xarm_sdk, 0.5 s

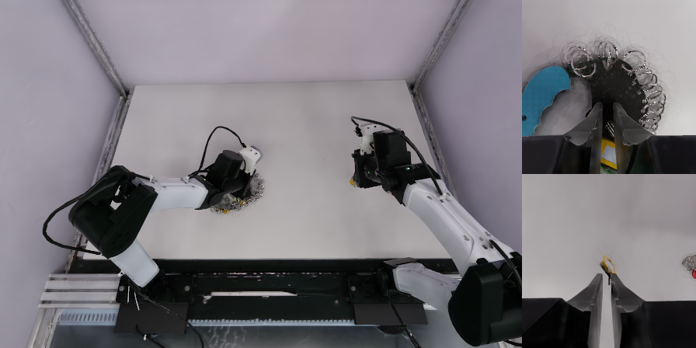R 286 -254 128, 62 14 -77, 21 -98 0, 3. L 312 71 30, 57 -43 -70, -60 -80 0, 7. Camera -115 -1 853, 49 3 -87, 0 -100 -3
right.set_servo_cartesian([285.7, -253.6, 128.5, -179.8, -39.6, 12.2])
right.set_gripper_position(34)
left.set_servo_cartesian([311.8, 70.8, 29.6, -179.9, -45.5, -36.7])
left.set_gripper_position(71)

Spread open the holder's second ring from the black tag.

right.set_servo_cartesian([285.7, -253.6, 128.5, -179.7, -39.5, 12.2])
right.set_gripper_position(0)
left.set_servo_cartesian([312.9, 69.9, 29.6, -179.9, -47.1, -36.6])
left.set_gripper_position(61)
